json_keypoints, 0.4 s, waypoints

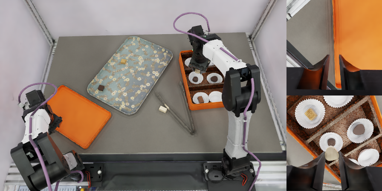R 449 -226 99, 34 -25 -91, -49 -87 5, 30. L 186 431 55, 22 35 -91, 84 -54 -1, 23. Camera -166 6 951, 49 3 -87, 0 -100 -4
{"right": {"points": [407.9, -196.1, 207.7, 461.6, -203.9, 97.8, 437.0, -247.4, 100.3]}, "left": {"points": [160.3, 389.7, 164.1, 203.9, 419.6, 54.3, 168.3, 442.8, 54.7]}}

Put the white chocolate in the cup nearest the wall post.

{"right": {"points": [483.7, -288.3, 211.6, 544.8, -278.3, 106.5, 537.0, -320.7, 106.8]}, "left": {"points": [160.3, 389.6, 164.0, 203.7, 419.6, 54.2, 168.4, 442.6, 54.6]}}
